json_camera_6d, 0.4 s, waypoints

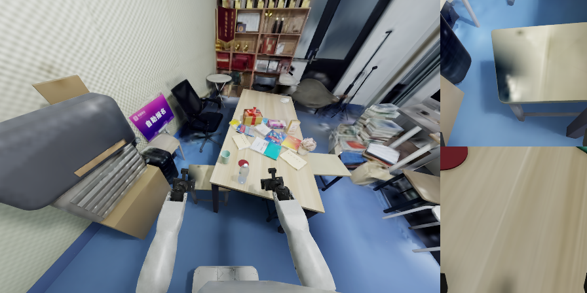R 330 226 836, 6 -9 99, 99 -13 -7, 89. L -228 229 828, -6 -8 99, 99 13 7, 89. Base. Camera 875, 1 -71 -70
{"right": {"position": [0.330, 0.226, 0.836], "rotation": [-0.131, -0.988, -0.084, 0.990, -0.126, -0.068], "gripper": 0.089}, "left": {"position": [-0.228, 0.229, 0.828], "rotation": [0.131, -0.988, -0.075, 0.989, 0.126, 0.074], "gripper": 0.089}, "base": [0.000, 0.000, 0.000]}

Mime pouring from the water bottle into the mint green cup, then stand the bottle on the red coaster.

{"right": {"position": [0.330, 0.226, 0.836], "rotation": [-0.131, -0.988, -0.084, 0.990, -0.126, -0.068], "gripper": 0.089}, "left": {"position": [-0.228, 0.229, 0.828], "rotation": [0.131, -0.988, -0.075, 0.989, 0.126, 0.074], "gripper": 0.089}, "base": [0.020, 0.002, 0.023]}
